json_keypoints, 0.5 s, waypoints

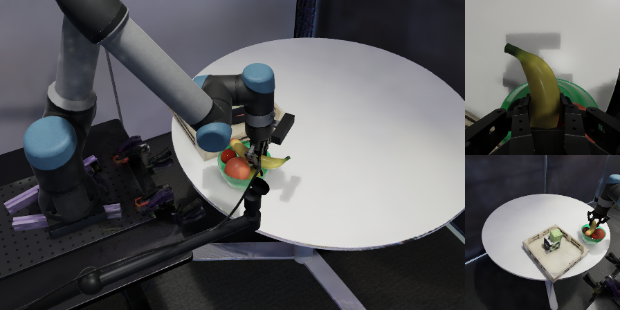R 498 -109 103, 6 1 -100, -81 -58 -5, 32. Camera -17 -952 1096, 32 63 -70, 89 -46 -1
{"arm": {"points": [491.8, -110.9, 222.8, 519.7, -94.1, 104.4, 477.3, -124.2, 101.6]}}

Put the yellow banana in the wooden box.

{"arm": {"points": [487.2, -94.6, 248.3, 501.9, -87.1, 129.1, 485.6, -98.7, 128.0]}}
